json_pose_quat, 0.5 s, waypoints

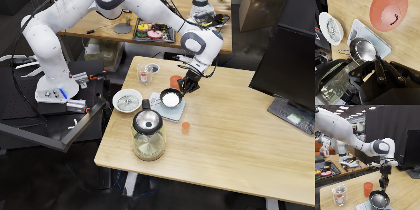R 608 -146 89, -43 -21 -88, 89 6 -45, 4. Camera 382 -863 974, 8 60 -79, 99 -13 1
{"arm": {"position": [0.608, -0.146, 0.089], "rotation": [0.094, -0.646, -0.723, 0.226], "gripper": 0.004}}

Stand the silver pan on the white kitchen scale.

{"arm": {"position": [0.607, -0.156, 0.072], "rotation": [0.092, -0.656, -0.709, 0.241], "gripper": 0.000}}
